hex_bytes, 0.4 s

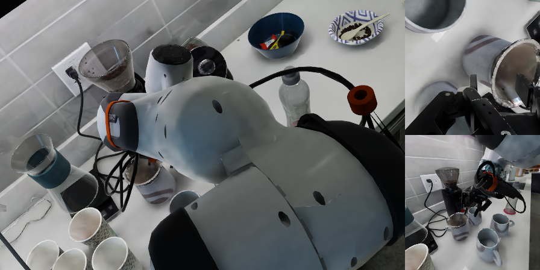R -339 704 528, -44 90 2, -90 -44 5, 50. Camera 846, -25 75 62, 95 31 0

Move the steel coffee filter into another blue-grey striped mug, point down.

7F87FF92B8078028056E1
